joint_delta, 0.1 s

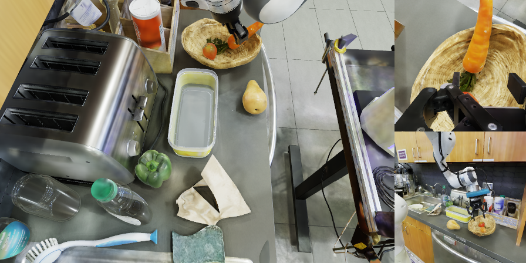R joints 1 7 -15 -134 -32 129 -26, 438 -201 109, -22 -39 -89, -58 79 -20, 64. Camera 497 376 607, 3 -46 -89, -100 -7 0

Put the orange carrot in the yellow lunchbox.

R512493499489448474555499
